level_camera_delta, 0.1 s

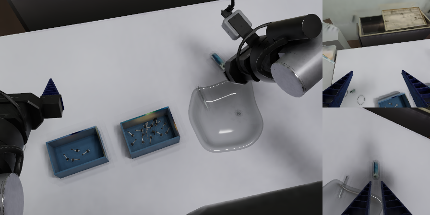R 156 813 370, -33 85 41, 77 -1 64, 22. L -245 649 252, -5 59 81, 100 0 6, 103. Camera 872, 0 95 31, 100 0 0

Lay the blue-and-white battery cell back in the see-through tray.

R491524511500500500501
